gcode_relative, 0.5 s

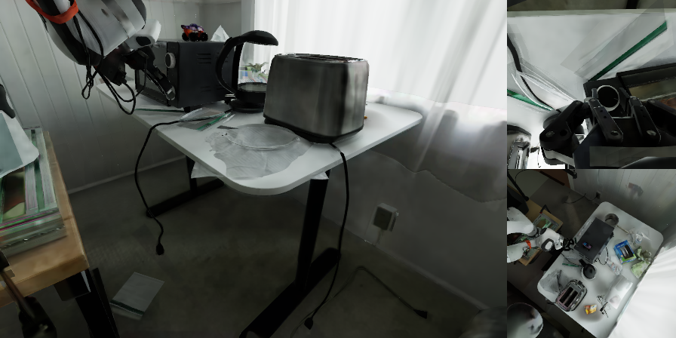R 400 124 68, 54 23 -81, -8 97 22, 39. Camera 115 -648 236, 56 67 -49, 78 -63 2

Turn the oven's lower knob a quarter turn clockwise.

G91 G1 X0.2 Y-0.2 Z-0.4 A0.7 B0.0 C-0.3 S0.0
